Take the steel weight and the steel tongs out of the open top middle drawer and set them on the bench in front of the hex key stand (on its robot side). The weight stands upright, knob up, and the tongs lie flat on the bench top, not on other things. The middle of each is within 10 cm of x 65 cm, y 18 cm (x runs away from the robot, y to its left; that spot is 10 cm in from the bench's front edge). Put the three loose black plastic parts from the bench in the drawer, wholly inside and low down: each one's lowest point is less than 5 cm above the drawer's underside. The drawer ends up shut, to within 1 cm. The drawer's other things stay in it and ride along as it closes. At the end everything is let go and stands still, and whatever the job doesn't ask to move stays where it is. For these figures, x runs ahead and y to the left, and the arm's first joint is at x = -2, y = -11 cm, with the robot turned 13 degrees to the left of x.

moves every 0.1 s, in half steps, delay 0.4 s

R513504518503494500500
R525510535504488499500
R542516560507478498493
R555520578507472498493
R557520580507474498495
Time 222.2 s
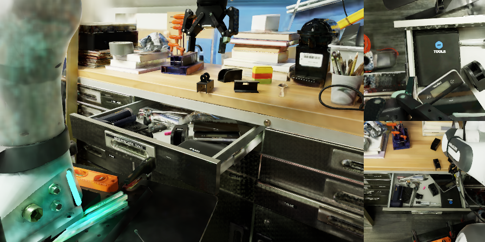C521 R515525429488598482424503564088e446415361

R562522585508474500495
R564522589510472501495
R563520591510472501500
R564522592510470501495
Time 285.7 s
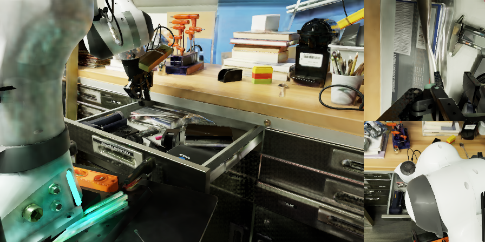C521 R470572488515595527453530417032e452427399

R491520527503488503500
R488520521504492504500
R486520520504494504500
R486520520504494504500
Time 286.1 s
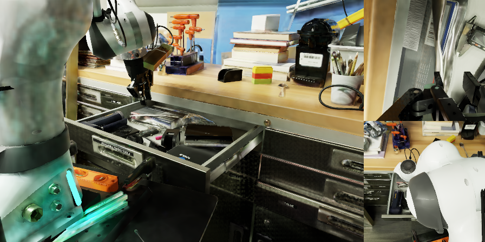C521 R471572490514595528462531413032e454428400

R486520520504494504500
R488518516503494503500
R492514511
R497508506
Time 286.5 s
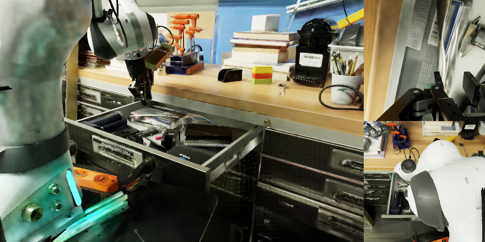C521 R471572491514595529463532413032e455429400

hold
R501496501
R501494499
R500494497
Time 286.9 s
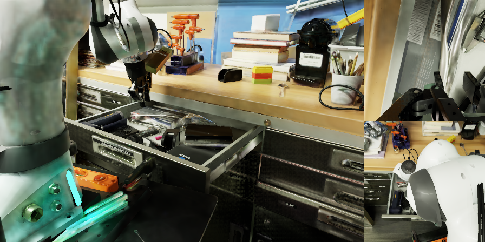C521 R469575493511595530465532412032e455430403

R499496496
R499496496
R499496496
R499496496
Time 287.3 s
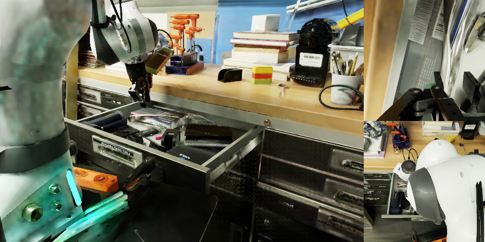C521 R469575494511595531466533412032e456431403

R499496496
R499496496
R504518501
R507536507
R509544508
R507554515
R506556523
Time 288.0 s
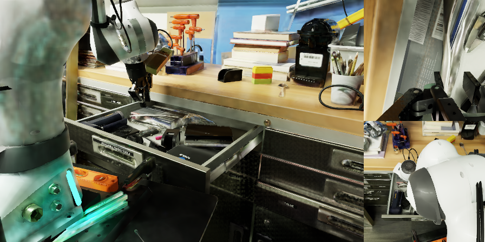C521 R469575494511594531465533412032e456431404

R506554525
R506548525
R506540523
R506536523
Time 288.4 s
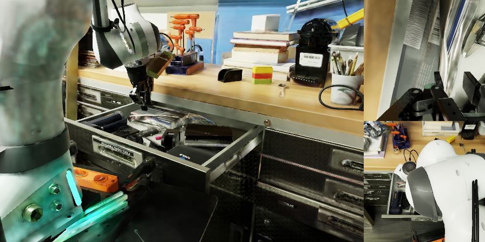C521 R470579493511595530465532412032e456433406

R505532521
R506532520
R505532518
R503528517
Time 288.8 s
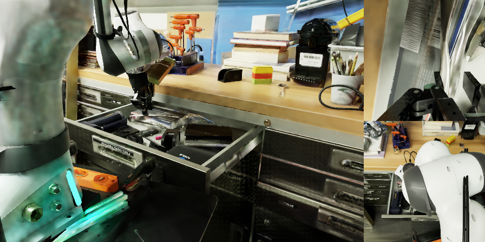C521 R471584494511595530465532412032e456436410

R505524515
R503518514
R504516513
R503514511
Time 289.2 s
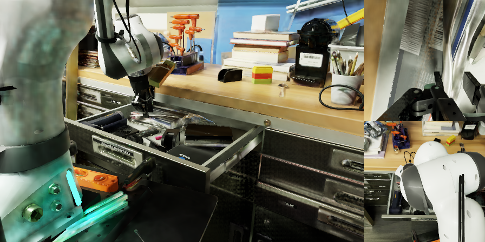C521 R471586495511595530465532412032e456438412

R503514511
R502514510
R500510508
R500506506
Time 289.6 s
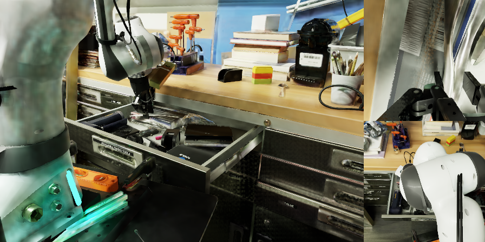C521 R471587496511595530465532412032e456439413

hold
hold
R501496499
R500496497
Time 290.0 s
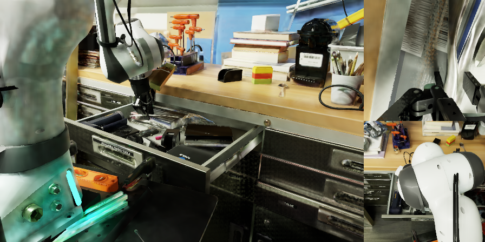C521 R471589497511595530465532412032e455441415

R500496497
R500496497
R500496497
R500496497
R500496497
R500496497
R500496497500500500468
R500496497500500500468
R500496497500500500472
R499498496500500500481
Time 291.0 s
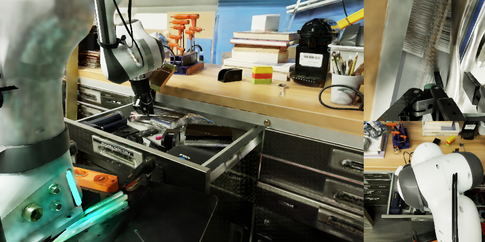C521 R472589498511595531465533412032e455441415

R499498496500500500487
R499498496500500500487
R499498496500500500487
R500498497
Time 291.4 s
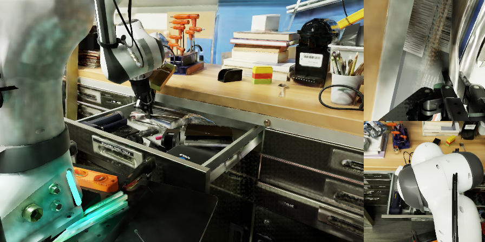C521 R472589498511594531465533412013e455441415

hold
hold
hold
R493488493
R488476486
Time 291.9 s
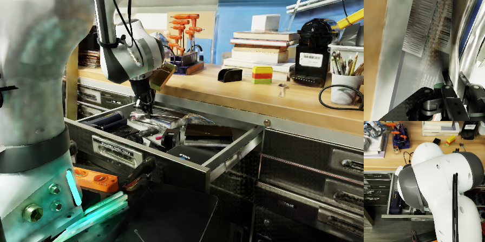C521 R472589497511595531465533412013e455441415

R486456483
R487438482
R490406482
R494382480
R505368483489502503490
R508390480487502504490
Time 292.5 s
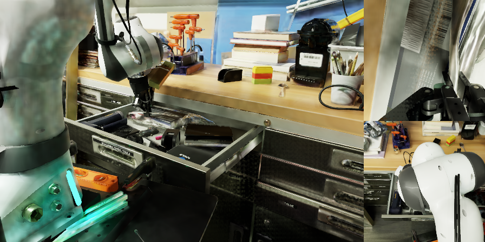C521 R470586496511594531465533412013e455438412

R507384479479502510490
R504376479472502517490
R500362486469502523490
R507366521467502529490
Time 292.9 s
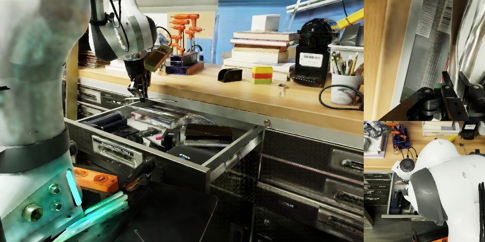C521 R468571496510594531464533413013e456430401

R515378553465504533490
R519424585467504535490
R520466606471502536490
R522506618475502537490
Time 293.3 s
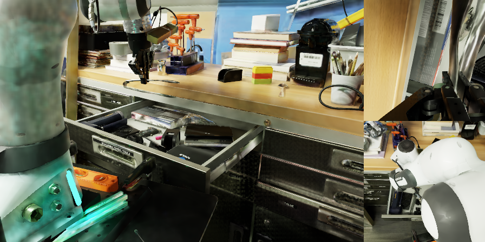C521 R470553493505598519458519411013e454423389

R513526599482502533490
R516532602482502530490
R517528603481502529490
R521518614476502527490
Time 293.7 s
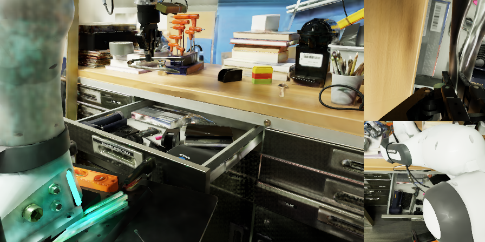C521 R474537500497600503454501411013e456424390

R517514597483502523490
R519528596483504523490
R519538587483504520490
R519540582483504520490
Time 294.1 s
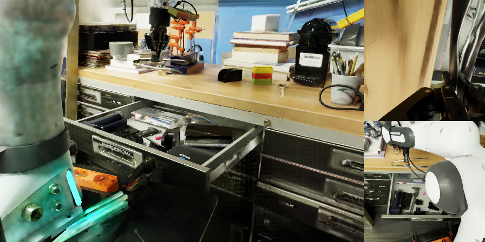C521 R478540510485599494453488413013e466435403

R513536570488502516490
R508544552493502513490
R504546537496502510490
R500542523497502509490
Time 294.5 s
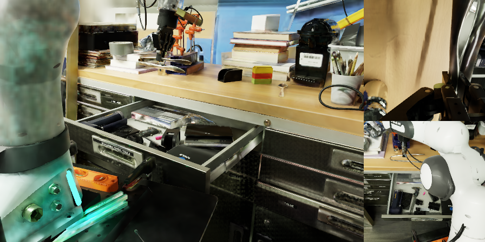C521 R481541521478597486453477415013e471449415

R500534514497500509490
R499526510499500507490
R497524509499500507490
R497524506
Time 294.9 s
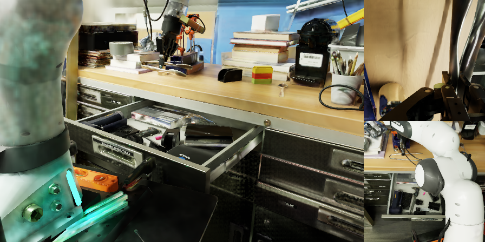C521 R483547527475595483452472416013e472462423

R496528507
R497528509
R497526509
R497520511
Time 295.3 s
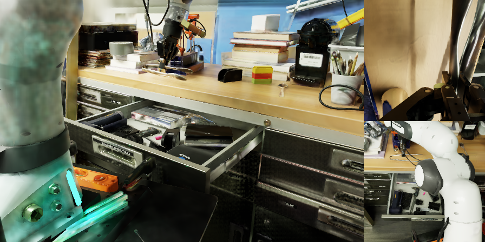C521 R483550527474595483452472417013e473465425

R497516511
R499514513
R499514513
R499514513
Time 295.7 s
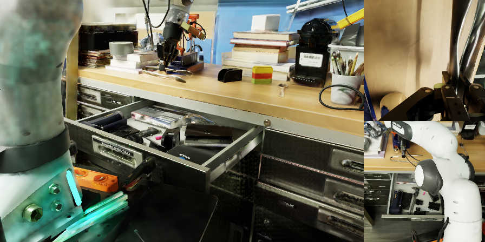C521 R483552527473595482452470417013e473466425

R497512511
R497510509
R497504506
R497498503
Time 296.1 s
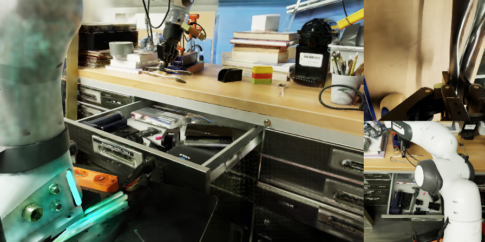C521 R483552527473595482452470417013e473466425

R496496499
R496496496
R494496494
R494496494
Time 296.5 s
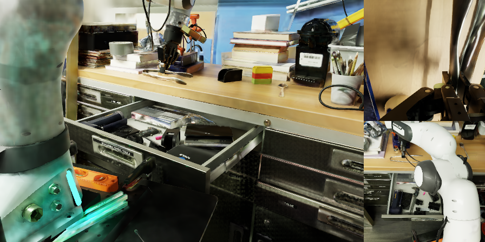C521 R483554529472594483452471417013e473469426

R494496494
R496496496
R497496497
R497496497
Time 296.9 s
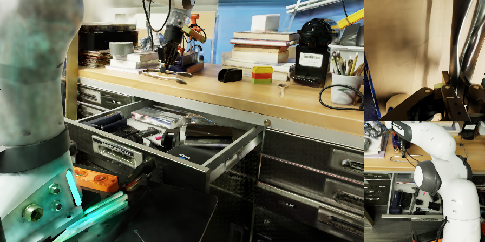C521 R483554529472594483453471417013e473469426

R500496497
hold
hold
hold
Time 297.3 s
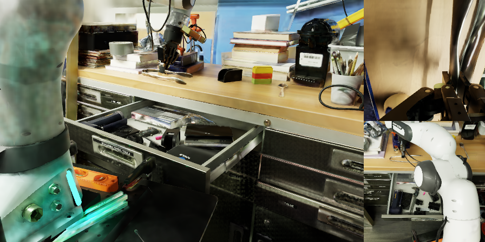C521 R483554529471594482453470417013e473469426

R500498497500500500514
R500498497500500500514
R500498497500500500514
R500498497499500499505
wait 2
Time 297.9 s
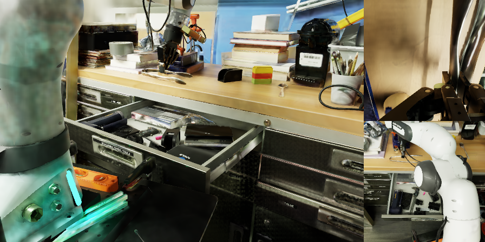C521 R482554529471594483453470417017e473469426

hold
hold
hold
hold
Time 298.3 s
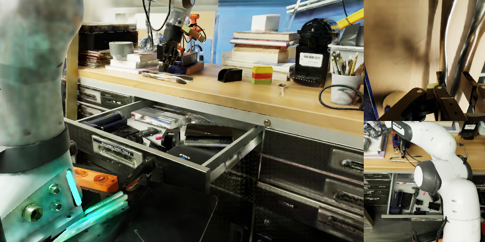C521 R482553528471594482453470417027e473469426

hold
R504478501
R507452504
R523424502500506497500
R535402504501510496500
R556420493500526494500
R575448480498540493500
R589476469496550493500
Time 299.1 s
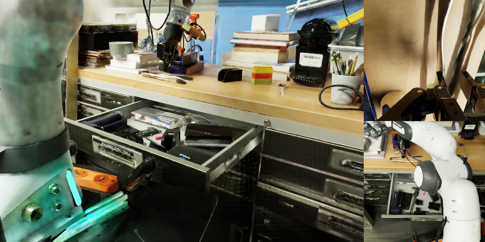C521 R483551528471594481454469417026e473468426

R594496460496554493500
R566504472499540496500
R565504476498540493500
R566500478497544492500
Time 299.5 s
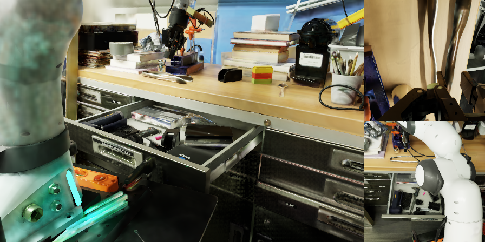C521 R491539527472595484443471423026e474464424

R549498486500536492500
R551498491500540492500
R554498493500544492500
R552498495498550490505
